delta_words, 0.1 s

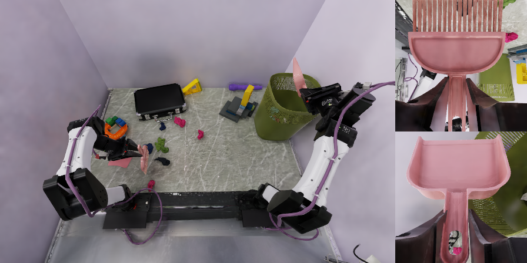R 421 464 460, 11 21 97, 57 79 -23, 26. L -242 682 300, 55 84 2, -4 -1 100, 22. Camera 858, 2 86 52, 100 -2 0

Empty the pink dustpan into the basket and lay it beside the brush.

R left 1 down 5 tipnear 5 ccw 6 tipright 29 close 26 L right 3 tipaway 1 ccw 1 tipright 3 close 22
